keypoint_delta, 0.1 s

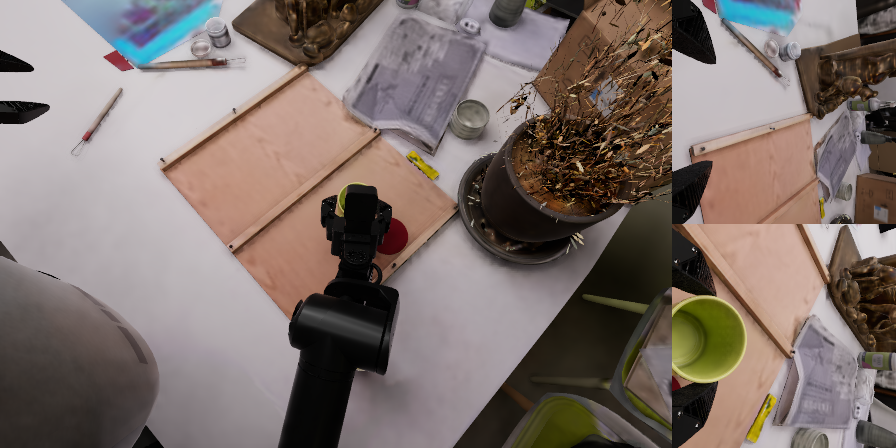R 44 693 299, 7 60 80, 100 1 -9, 78. L -527 544 453, 68 60 42, 51 2 -86, 92. Camera 797, 0 94 33, 100 0 0

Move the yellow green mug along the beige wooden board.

R499496502518497499483496503
